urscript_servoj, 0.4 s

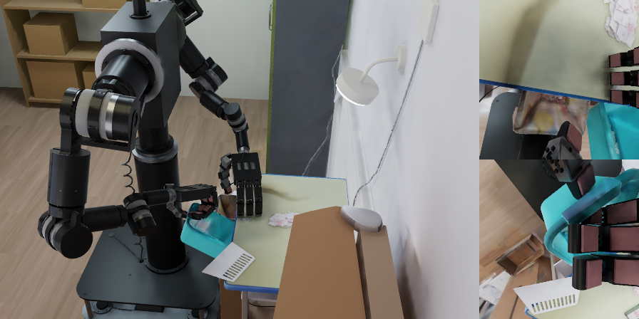R joints 84 -68 -136 -90 37 -2 -48, 169 -155 39, -14 64 -76, 96 -9 -26, 0, tips -17 93 159, -22 107 137, -23 97 87, -20 118 64. L joints 56 87 144 67 85 34 71, 311 -7 38, -68 -54 -49, -73 47 50, 94, tips -30 -94 162, 12 -193 195, 8 -215 169, 4 -236 141. Camera 503 -1621 1334, -9 82 -56, 99 11 0
servoj([1.4614, -1.1815, -2.3692, -1.5733, 0.6481, -0.0402, -0.8393]) # right
rq_move(255) # right
set_thumb([-0.017, 0.093, 0.159]) # right
set_index([-0.022, 0.107, 0.137]) # right
set_middle([-0.023, 0.097, 0.087]) # right
set_ring([-0.020, 0.118, 0.064]) # right
servoj([0.9700, 1.5222, 2.5154, 1.1619, 1.4906, 0.5851, 1.2360]) # left
rq_move(58) # left
set_thumb([-0.030, -0.094, 0.162]) # left
set_index([0.012, -0.193, 0.195]) # left
set_middle([0.008, -0.215, 0.169]) # left
set_ring([0.004, -0.236, 0.141]) # left

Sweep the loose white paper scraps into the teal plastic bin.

set_thumb([-0.018, 0.093, 0.159]) # right
set_index([-0.022, 0.107, 0.136]) # right
set_middle([-0.022, 0.097, 0.086]) # right
servoj([0.9681, 1.5742, 2.5292, 1.1271, 1.5203, 0.5602, 1.2262]) # left
rq_move(57) # left
set_index([0.012, -0.193, 0.196]) # left
